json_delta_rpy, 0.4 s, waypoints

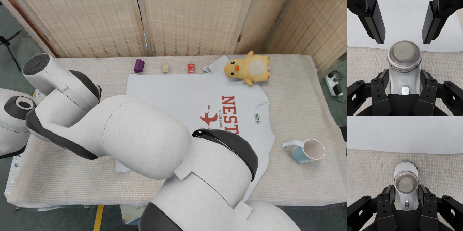R 490 307 146, 1 -1 -100, -100 0 -1, 43. L 489 340 70, 0 -67 -75, -100 0 0, 53. Camera 185 -22 842, 40 2 -92, -1 -100 -3

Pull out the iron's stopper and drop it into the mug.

{"right": {"position": {"x": 0.0, "y": 2.7, "z": -13.7}, "rotation": {"roll": 0.1, "pitch": 0.2, "yaw": 0.1}}, "left": {"position": {"x": -0.4, "y": 0.4, "z": 0.2}, "rotation": {"roll": 0.5, "pitch": 0.0, "yaw": 0.0}, "grip": 0.15}}
